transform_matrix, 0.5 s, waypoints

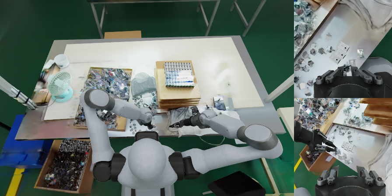R 312 -188 177, 16 63 -76, 50 -71 -49, 46. L 338 -26 81, 9 -12 -99, -78 -63 1, 19. Camera -135 -1 1319, 52 -1 -86, -3 -100 -1
right matrix: 0.853 0.498 0.156 0.312 0.300 -0.712 0.635 -0.188 0.427 -0.495 -0.757 0.177; gripper: 0.046
left matrix: 0.623 -0.777 0.092 0.338 -0.767 -0.630 -0.124 -0.026 0.154 0.007 -0.988 0.081; gripper: 0.019

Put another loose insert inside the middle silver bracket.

right matrix: 0.853 0.498 0.155 0.312 0.300 -0.712 0.635 -0.188 0.427 -0.495 -0.757 0.177
left matrix: 0.680 -0.730 0.066 0.324 -0.726 -0.683 -0.077 -0.036 0.101 0.004 -0.995 0.078; gripper: 0.000
